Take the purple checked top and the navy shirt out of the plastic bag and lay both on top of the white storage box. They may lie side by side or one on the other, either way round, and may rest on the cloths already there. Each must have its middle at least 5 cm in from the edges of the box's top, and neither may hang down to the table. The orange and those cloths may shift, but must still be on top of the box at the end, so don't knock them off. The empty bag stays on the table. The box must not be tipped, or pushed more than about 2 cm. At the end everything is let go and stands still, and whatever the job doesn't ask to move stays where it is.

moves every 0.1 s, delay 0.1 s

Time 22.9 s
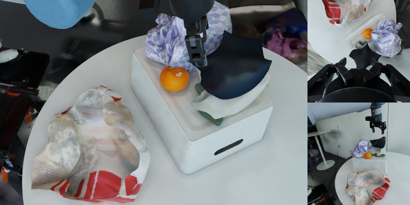C555 R528619372527596508510489599085

done
